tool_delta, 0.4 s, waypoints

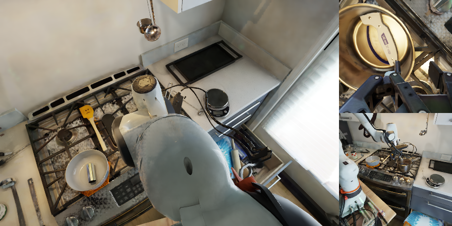R -59 711 386, 3 99 16, -22 17 -96, 46. Camera 903, 0 84 54, 100 0 0

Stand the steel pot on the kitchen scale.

R501502562500500500501
